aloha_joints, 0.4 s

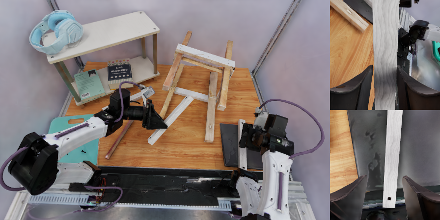R joints -21 39 40 -56 -7 -9, 164 -354 126, 57 -9 -82, -16 -99 0, 56. L joints -31 70 38 15 52 -25, 200 14 209, 9 -98 -18, -77 -18 62, 31. Camera -173 15 846, 57 -1 -82, 3 -100 3
[-0.550, 1.230, 0.670, 0.267, 0.911, -0.434, 0.34, -0.364, 0.689, 0.691, -0.974, -0.122, -0.165, 0.62]

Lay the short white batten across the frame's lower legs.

[-0.680, 1.458, 0.893, -0.288, 0.802, 0.374, 0.00, -0.364, 0.689, 0.691, -0.976, -0.122, -0.165, 0.61]
